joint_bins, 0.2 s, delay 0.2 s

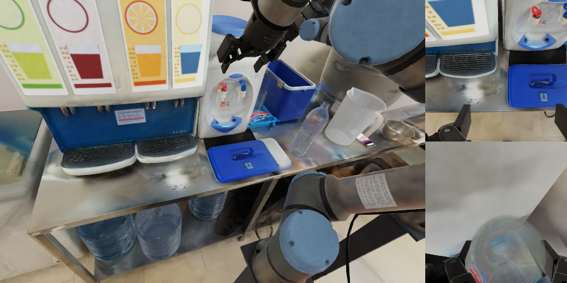R joints -69 -131 -54 -58 112 319, 825 -31 392, 26 50 -83, 91 -41 4, 71. L joints -46 -53 -110 -85 71 40, 371 360 537, 48 1 -88, 0 -100 -1, 87. Camera -79 616 765, 65 -31 -69, -32 -94 12

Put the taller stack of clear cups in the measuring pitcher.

127 130 128 127 131 127 89 128 128 128 128 128 128 255
